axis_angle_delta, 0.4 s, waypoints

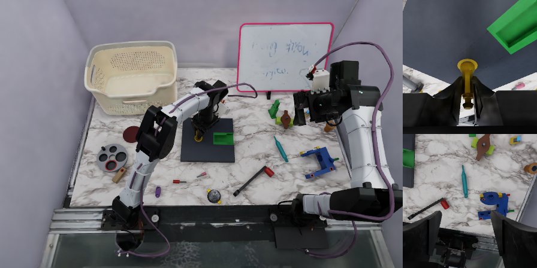R 271 -309 260, 49 10 -87, 20 -98 0, 80. L 335 51 51, 0 0 -100, -73 -68 0, 17. Camera -168 55 940, 49 -1 -87, -1 -100 1

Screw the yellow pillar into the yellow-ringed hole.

right position: 0.0 0.0 0.0; rotation: 0.20 0.97 0.15 0.1; gripper: 8.0
left position: -0.2 -0.1 -0.3; rotation: 0.00 0.00 -1.00 42.8; gripper: 0.0
